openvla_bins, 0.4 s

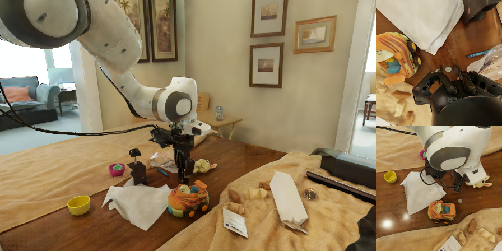R -17 184 829, -1 97 25, -38 -24 90, 42. Camera 417, -1 -96 -27

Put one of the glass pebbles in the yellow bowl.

128 130 128 128 127 129 111
